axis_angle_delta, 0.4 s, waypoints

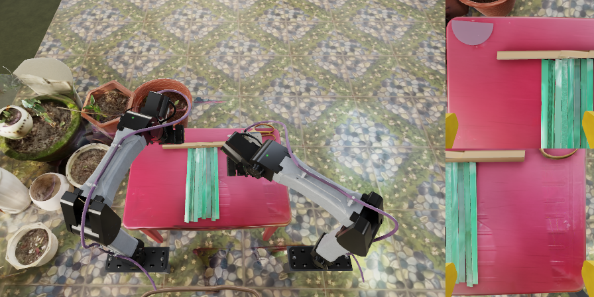R 257 -71 223, 43 1 -90, 3 -100 1, 92. L 369 214 218, 42 2 -91, 3 -100 0, 93. Camera -92 9 995, 47 1 -88, -1 -100 -1

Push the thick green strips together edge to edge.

done
